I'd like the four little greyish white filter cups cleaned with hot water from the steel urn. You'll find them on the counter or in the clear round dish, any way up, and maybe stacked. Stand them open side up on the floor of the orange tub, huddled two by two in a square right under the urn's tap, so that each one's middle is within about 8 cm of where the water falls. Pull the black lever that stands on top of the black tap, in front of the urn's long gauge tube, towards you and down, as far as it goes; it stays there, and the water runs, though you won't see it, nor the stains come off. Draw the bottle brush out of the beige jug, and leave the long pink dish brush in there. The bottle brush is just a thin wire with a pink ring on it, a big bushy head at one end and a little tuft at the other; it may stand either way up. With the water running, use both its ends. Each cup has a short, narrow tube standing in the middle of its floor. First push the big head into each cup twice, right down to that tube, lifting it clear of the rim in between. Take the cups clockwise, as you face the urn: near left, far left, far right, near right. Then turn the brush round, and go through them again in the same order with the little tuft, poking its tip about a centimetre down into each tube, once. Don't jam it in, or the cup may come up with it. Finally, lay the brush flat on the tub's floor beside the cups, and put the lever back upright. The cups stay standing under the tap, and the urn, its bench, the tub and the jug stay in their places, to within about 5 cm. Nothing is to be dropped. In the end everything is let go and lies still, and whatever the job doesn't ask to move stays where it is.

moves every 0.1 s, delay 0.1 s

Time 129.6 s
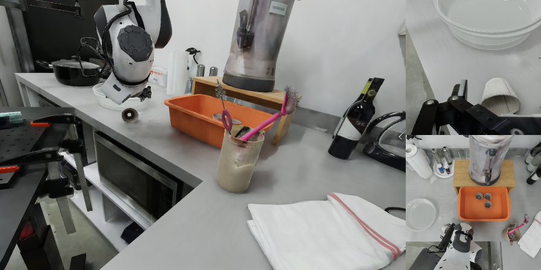C525 R432555418466560573591500543089e418407344

R503507498
R502505499
R502503500
R502501501
R502500502
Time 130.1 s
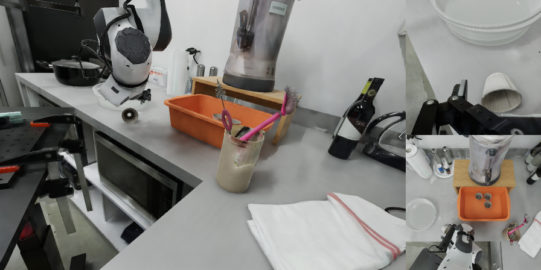C525 R432557417467560573592501540089e420408343

R503500502
R503500502
R502500501
hold
hold
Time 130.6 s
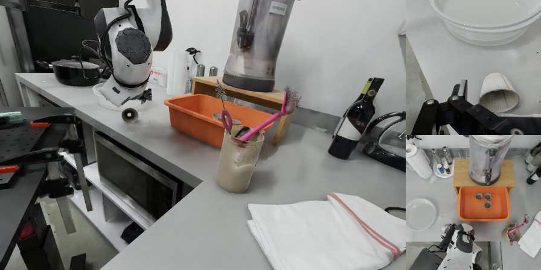C525 R433557418468560573592500540089e420409343

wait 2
R501507498500498500500
R503513495
R502521498499497500500
R500526500
R498526503
R497520503
